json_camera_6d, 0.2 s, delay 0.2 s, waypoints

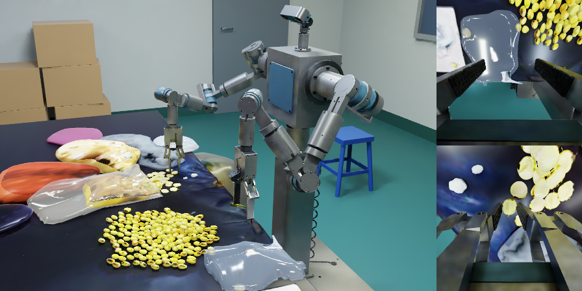R -206 117 2171, 0 94 34, -100 -1 1, 32. L 79 214 1483, -2 94 35, -36 -33 87, 93. Camera 870, 0 -94 -34
{"right": {"position": [-0.206, 0.117, 2.171], "rotation": [-0.011, 0.339, -0.941, -1.000, -0.007, 0.009], "gripper": 0.032}, "left": {"position": [0.079, 0.214, 1.483], "rotation": [-0.931, 0.104, -0.349, -0.364, -0.331, 0.871], "gripper": 0.093}}

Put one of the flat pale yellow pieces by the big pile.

{"right": {"position": [-0.205, 0.092, 2.163], "rotation": [-0.010, 0.339, -0.941, -1.000, -0.011, 0.007], "gripper": 0.027}, "left": {"position": [0.082, 0.216, 1.481], "rotation": [-0.931, 0.105, -0.349, -0.364, -0.330, 0.871], "gripper": 0.093}}
